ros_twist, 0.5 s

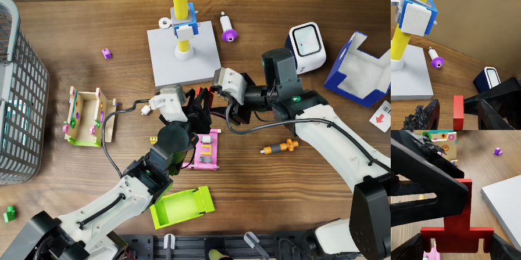R 341 -6 167, 21 83 -52, 97 -23 2, 57. L 340 31 204, 91 -35 -19, -20 -82 54, 33. Camera 44 41 903, 29 0 -96, -2 -100 0

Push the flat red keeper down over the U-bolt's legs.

right_twist: {linear: {x: 0.000, y: 0.000, z: 0.000}, angular: {x: 0.00, y: 0.00, z: 0.00}}
right_gripper: {position: 0.016}
left_twist: {linear: {x: 0.000, y: 0.000, z: 0.000}, angular: {x: 0.01, y: 0.00, z: -0.01}}
left_gripper: {position: 0.000}
